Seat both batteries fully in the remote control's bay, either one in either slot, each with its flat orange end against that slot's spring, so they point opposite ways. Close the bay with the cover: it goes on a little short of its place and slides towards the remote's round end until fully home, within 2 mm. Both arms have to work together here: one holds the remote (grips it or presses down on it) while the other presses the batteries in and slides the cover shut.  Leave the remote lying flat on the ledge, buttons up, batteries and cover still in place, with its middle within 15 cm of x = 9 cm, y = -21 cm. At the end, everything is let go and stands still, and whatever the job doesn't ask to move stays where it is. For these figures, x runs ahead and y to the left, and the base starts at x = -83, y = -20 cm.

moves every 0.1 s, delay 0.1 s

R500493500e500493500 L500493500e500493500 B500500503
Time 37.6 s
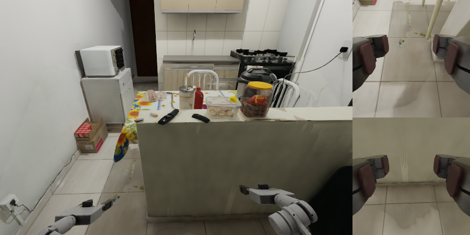C529 R610707421503567574600498498101e616649260 L390724408498567575600501502102e386652243 E500528

R501487499e500486500 L497484501e499486501
R501484499e500483500 L497480501e499482501
R501484499e499482500 L498481501e500482500
R501483499e499482500 L498481501e500482500
R500483499e500483500 L498481500e500483500
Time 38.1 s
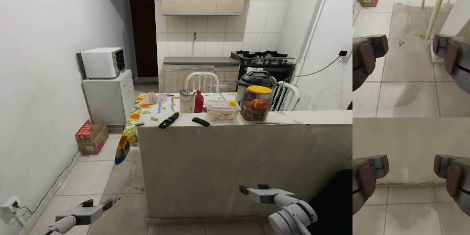C529 R610708414504567574600499497101e613650252 L390725404499567575600501501102e384653239 E500528

R500484500e500483500 L498482500e499483500
R501484500e500482500 L498482501e499482501
R501482499e500482500 L498481501e500482501
R501483499e500483500 L498481501e500482500
R500484500e500483500 L498481501e500483500
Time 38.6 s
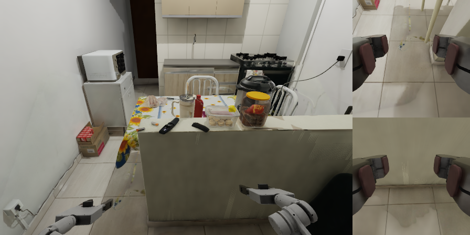C529 R611709416503567574600499497101e615651254 L391726405499567575600501501102e386655241 E500528

R500484499e499483500 L498481500e500482500
R501483499e499483499 L498481500e499482500
R501483499e500482500 L498481501e499482500
R501484499e500482500 L498481501e500482501
R501484499e500483500 L498481501e500483500
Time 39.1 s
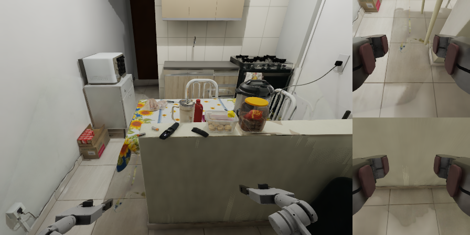C528 R611704418503567574600499497101e615646256 L391721406498566575600501501102e386650241 E500528

R500484499e500483500 L498482501e499483500
R500483500e500482500 L498481501e499482500
R501483500e500482500 L498481500e500482500
R501483499e499483500 L498481500e500483500
R501484499e499483500 L498481501e499483501
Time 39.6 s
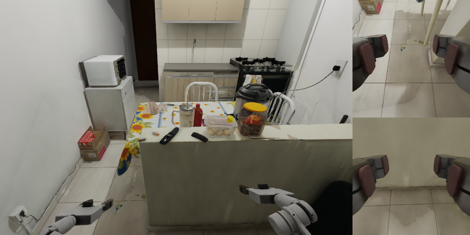C529 R612707415502567574600499498101e618650253 L392724401498566575600501502102e389653237 E500528

R501484499e500482500 L498481501e499482501
R500483499e500482500 L498481501e500482500
R500483500e500482500 L498481501e500482500
R501483500e500483500 L498482500e500483500
R501483499e500483500 L498482500e499483500
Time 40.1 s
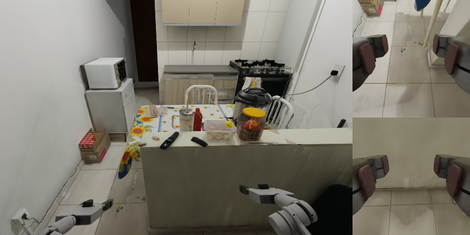C529 R610706416503567574600499497101e615649254 L390723404498567575600501502102e386652239 E500528

R500484499e499483499 L498481501e499482501
R500484499e499482500 L498481501e500482501
R501483499e500482500 L498481501e500482500
R501487500e500486500 L498485501e500486500
R501494500e500494500 L498492500e499494500
